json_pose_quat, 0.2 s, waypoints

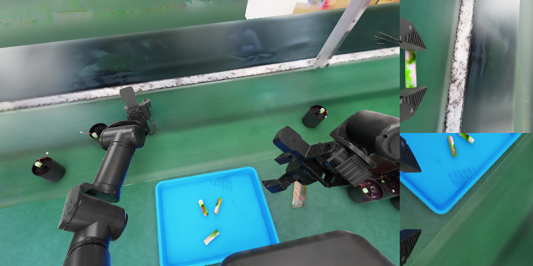R 311 -196 151, 25 24 -94, 68 -73 0, 87. L 770 241 45, 79 17 -59, 21 -98 0, 58. Camera 142 73 784, 49 -10 -87, -19 -98 0
{"right": {"position": [0.311, -0.196, 0.151], "rotation": [0.066, -0.916, -0.362, -0.161], "gripper": 0.087}, "left": {"position": [0.770, 0.241, 0.045], "rotation": [0.049, -0.888, -0.092, -0.448], "gripper": 0.058}}

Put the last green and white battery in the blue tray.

{"right": {"gripper": 0.088}, "left": {"position": [0.769, 0.216, 0.065], "rotation": [0.028, -0.895, -0.068, -0.441], "gripper": 0.017}}
